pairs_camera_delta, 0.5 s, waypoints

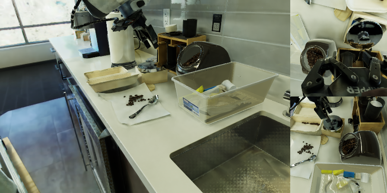R 34 -227 884, 50 74 44, -44 -22 87, 74. Camera 377, -6 -89 -45

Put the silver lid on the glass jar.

position x=-16 y=+16 z=+60 rotation rx=-4.9 ry=-14.8 rz=+22.7 grip=-8
